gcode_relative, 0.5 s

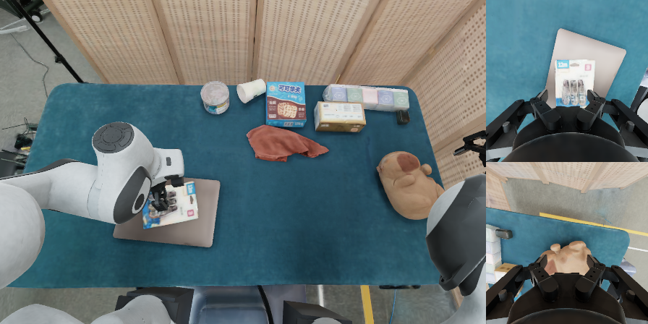R 489 -577 171, -3 11 -99, -96 -27 0, 85. L 357 245 101, 0 0 -100, -95 -30 0, 85. Camera 173 3 832, 37 3 -93, 11 -99 1

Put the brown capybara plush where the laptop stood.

T1 G91 G1 X7.1 Y-28.3 Z-14.6 A2.2 B0.4 C0.0 S85.0
T2 G91 G1 X24.6 Y-0.4 Z55.7 A0.0 B0.0 C0.0 S84.8
